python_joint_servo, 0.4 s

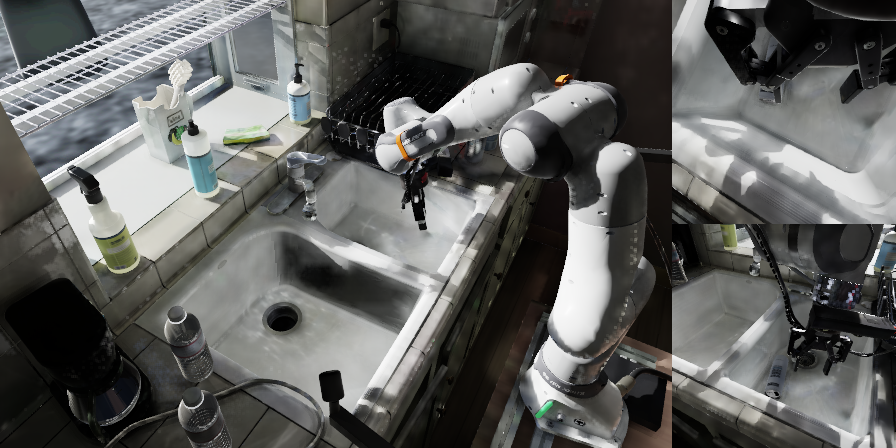R joints -15 17 -12 -116 -3 116 -53, 444 -254 -18, -32 5 -94, 41 -89 -19, 73. Camera 109 718 907, 39 -62 -68, -85 -53 -2
arm.servo_j([-0.267, 0.301, -0.218, -2.025, -0.046, 2.023, -0.926])
arm.gripper.move(0.073)

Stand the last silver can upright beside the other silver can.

arm.servo_j([-0.350, 0.366, -0.160, -2.041, 0.257, 2.076, -1.014])
arm.gripper.move(0.074)
